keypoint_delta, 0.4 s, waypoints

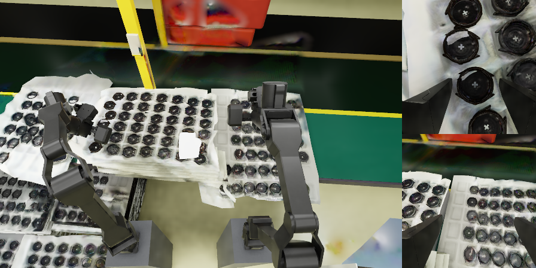R 172 580 449, -4 65 76, 100 2 4, 86. L -394 751 469, 17 91 38, 93 -2 -35, 54. Camera 848, 1 85 53, 100 -1 0

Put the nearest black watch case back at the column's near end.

L500510500504501498496500502
